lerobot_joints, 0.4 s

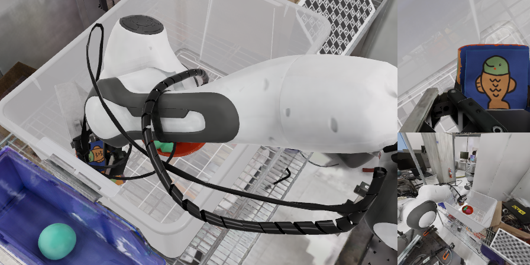R joints 10 74 -8 -49 34 130 109, 816 142 58, 16 33 -93, 86 -51 -3, 72. Camera 385 388 840, 34 -45 -83, -80 -60 0
{"j1.pos": 9.8, "j2.pos": 74.0, "j3.pos": -8.1, "j4.pos": -48.9, "j5.pos": 34.2, "j6.pos": 130.0, "j7.pos": 108.8, "grip.pos": 81}

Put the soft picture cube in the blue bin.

{"j1.pos": 10.0, "j2.pos": 72.7, "j3.pos": -8.5, "j4.pos": -50.0, "j5.pos": 33.9, "j6.pos": 129.3, "j7.pos": 109.2, "grip.pos": 35}
